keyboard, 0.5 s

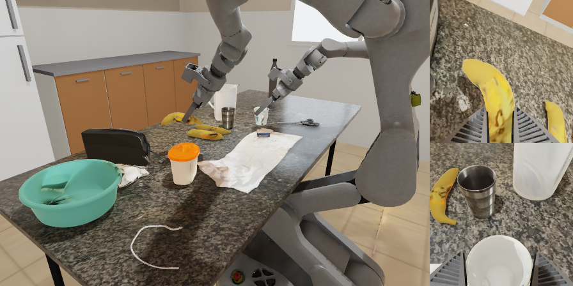R 222 402 1328, -56 77 30, 48 1 88, 81. L -108 345 1058, -48 79 39, 30 -27 91, 29. Camera 505, 0 40 92, 100 0 0

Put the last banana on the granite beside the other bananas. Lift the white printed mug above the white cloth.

R> a72 r12 s79 q12 x7 L> d22 f81 w89 e12 l3 x3
